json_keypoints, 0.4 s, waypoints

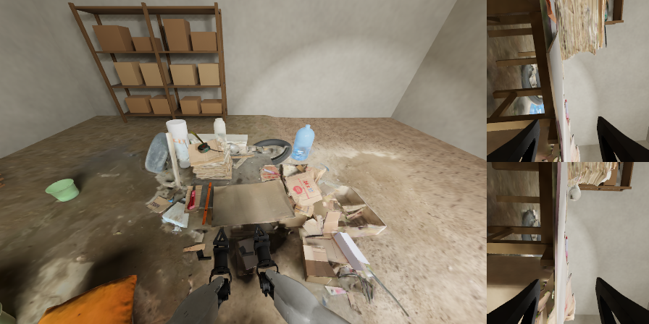R 570 -8 17, 99 14 -1, 0 3 100, 51. L 548 166 18, 100 8 5, -5 -6 100, 52. Base. Camera 153 61 727, 81 1 -58, 1 -100 0
{"right": {"points": [451.1, -24.6, 17.4, 569.8, -8.8, -18.9, 570.0, -6.9, 52.1]}, "left": {"points": [429.0, 155.7, 11.6, 546.8, 163.6, 53.6, 550.1, 168.2, -17.9]}, "base": [0.0, 0.0, 0.000]}

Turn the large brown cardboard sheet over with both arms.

{"right": {"points": [450.6, -22.1, 11.6, 569.9, -6.7, -23.3, 569.3, -6.3, 48.4]}, "left": {"points": [433.4, 141.2, 10.7, 551.7, 156.7, 49.4, 553.0, 156.7, -23.6]}, "base": [0.0, 0.4, 0.000]}
